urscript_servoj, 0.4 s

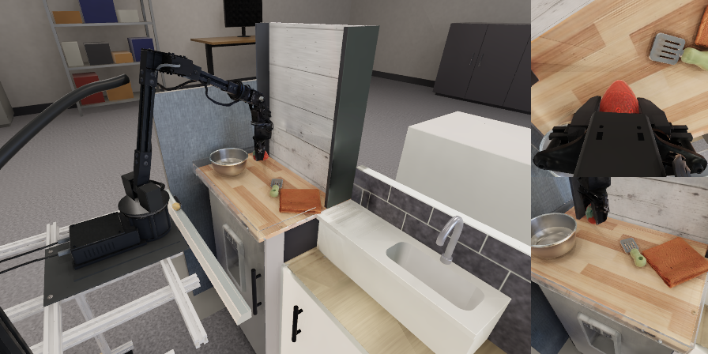R joints 15 16 9 1 63 42, 340 89 75, -2 0 -100, -45 -89 0, 38. Camera -56 -580 434, 46 74 -49, 84 -54 -1
servoj([0.2689, 0.2851, 0.1571, 0.0228, 1.0950, 0.7249])
rq_move(80)

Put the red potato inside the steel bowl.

servoj([0.3367, 0.2414, 0.1977, 0.0224, 1.0915, 0.7237])
rq_move(255)
